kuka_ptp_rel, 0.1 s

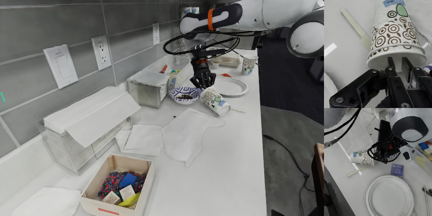R joints -19 58 -6 -48 13 70 13, 588 -186 53, -50 36 -79, 60 80 -1, 19. Camera 402 504 413, 45 -71 -54, -85 -53 -1

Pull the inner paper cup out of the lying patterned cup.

PTP_REL {A1 0.16, A2 -1.08, A3 -0.04, A4 -1.89, A5 -0.01, A6 0.97, A7 -0.21}
GRIP(18.7)
